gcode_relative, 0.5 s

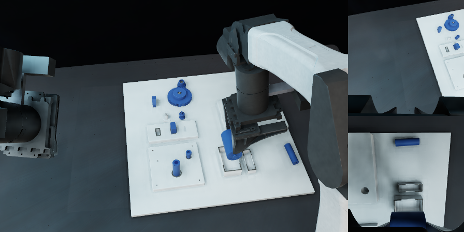R 333 -183 91, -4 -15 -99, -100 3 4, 54. L 297 169 178, 59 -16 -79, -26 -97 0, 30. Camera -112 -3 708, 64 -9 -76, -15 -99 -2

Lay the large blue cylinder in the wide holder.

T1 G91 G1 X-0.6 Y0.1 Z-0.4 A0.0 B0.2 C0.0 S43.0
T2 G91 G1 X0.0 Y0.0 Z0.0 A0.0 B0.0 C0.0 S29.6
